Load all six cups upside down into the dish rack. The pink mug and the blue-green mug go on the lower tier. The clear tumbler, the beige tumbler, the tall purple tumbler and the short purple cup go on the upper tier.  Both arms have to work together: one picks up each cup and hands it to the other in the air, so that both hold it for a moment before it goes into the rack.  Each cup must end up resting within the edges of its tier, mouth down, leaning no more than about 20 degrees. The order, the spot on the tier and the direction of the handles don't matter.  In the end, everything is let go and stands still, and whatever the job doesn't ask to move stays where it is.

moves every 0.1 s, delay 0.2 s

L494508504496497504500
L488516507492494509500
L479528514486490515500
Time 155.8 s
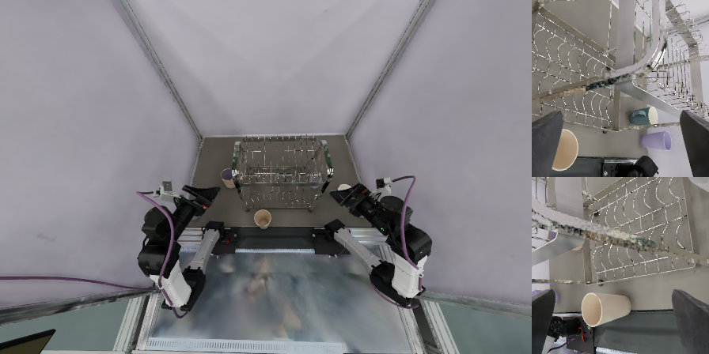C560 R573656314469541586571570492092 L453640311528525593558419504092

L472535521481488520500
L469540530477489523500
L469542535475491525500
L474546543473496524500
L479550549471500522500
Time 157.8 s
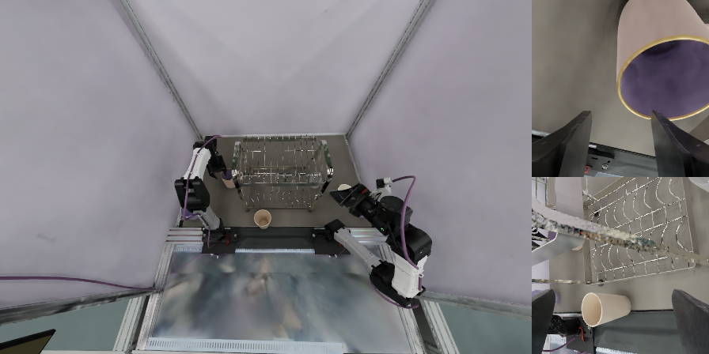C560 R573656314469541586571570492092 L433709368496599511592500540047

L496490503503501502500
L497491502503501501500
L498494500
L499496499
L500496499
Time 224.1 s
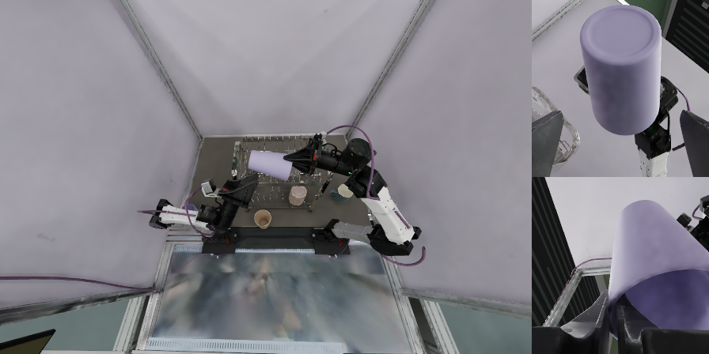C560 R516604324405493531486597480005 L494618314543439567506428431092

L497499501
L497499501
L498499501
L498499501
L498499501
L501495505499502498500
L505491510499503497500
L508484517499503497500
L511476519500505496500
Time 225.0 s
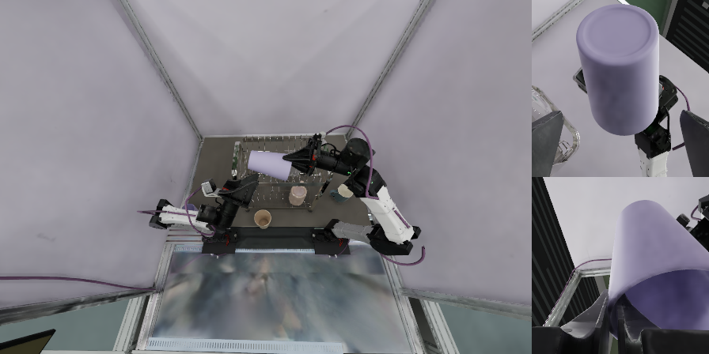C560 R515605324405494531487597479005 L494618315542439568506428431092

L511468518500506495500
L514468517501506496500
L515475511501505498500
L514480508501505499500
L508484502500504499500
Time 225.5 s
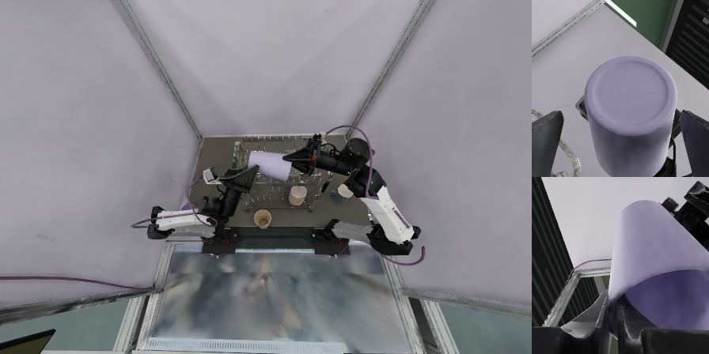C560 R515605324405494531488597479005 L496611325539438569505427432092

L503486499500504498500
L498487498501502498460
L497488498501502497460
R500497499 L496489500501501498460
R501495497 L496491501500500498460
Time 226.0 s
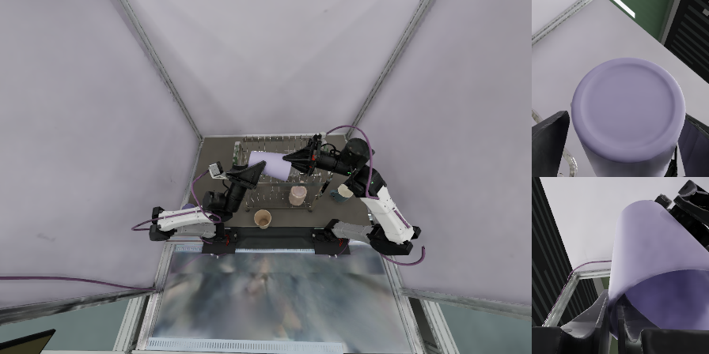C560 R515606325405496532489597479005 L500610325542439567503427431071

R501496497 L496491501500499498460
R500497497 L496493501499499498460
R500498498 L496494501
R500499498 L496495501
R500500498 L496496501
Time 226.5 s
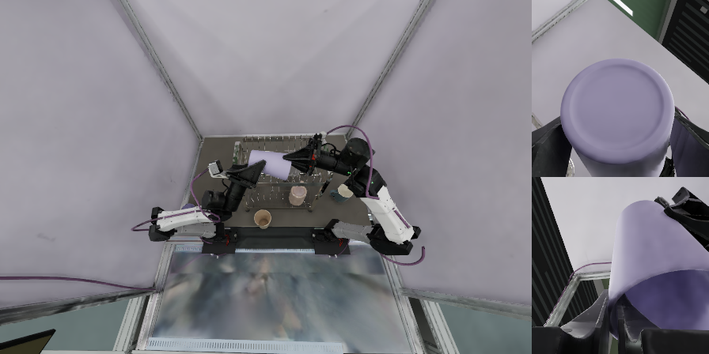C560 R516605325406495532487597479005 L500609325543439566504428431071

R500500498 L496497501
R500500497 L496497501
R500501498 L496497501
R500501498 L496497501
R500501498 L496497501
R499501497 L496497501
R499501497 L496498501
R499501497 L496498501
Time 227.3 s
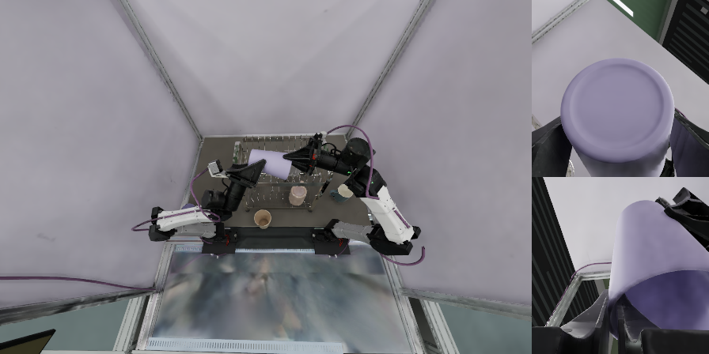C560 R516604325406494533487597480005 L500608326543439567504428431071

R499501497 L496498501
R499501497 L496498500
R499501497 L496498500
R500501497 L496498500
R500501498500498500532 L496498501
R499501498500498500532 L496498500
R500502500499499500527 L498498500
R499504510498505499500 L505501496503502503490
R498506516497508498500 L509504495503503505490
R498507517497508498500 L511505495503503506490
